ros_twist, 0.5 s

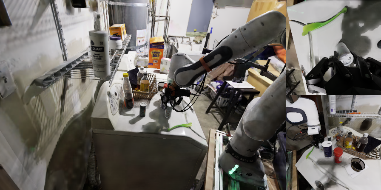R 406 -105 71, 0 1 -100, 93 37 0, 42. Camera 267 662 621, 33 -78 -53, -90 -42 6

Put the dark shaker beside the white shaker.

twist: {linear: {x: -0.001, y: -0.001, z: -0.002}, angular: {x: 0.00, y: 0.00, z: 0.00}}
gripper: {position: 0.068}
